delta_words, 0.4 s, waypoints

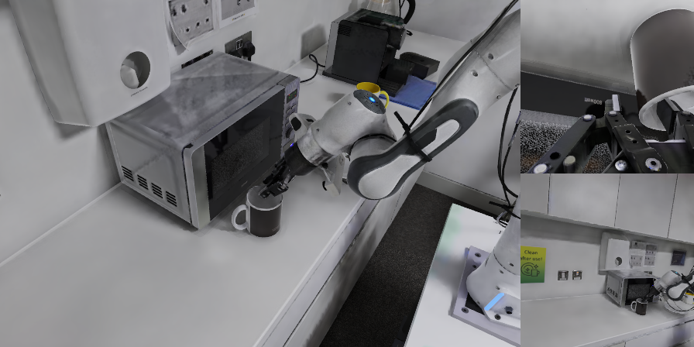R 30 654 720, -57 81 14, -25 0 -97, 42. Camera 745, 1 65 76, 100 -2 0

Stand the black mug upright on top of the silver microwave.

R down 9 away 1 open 1
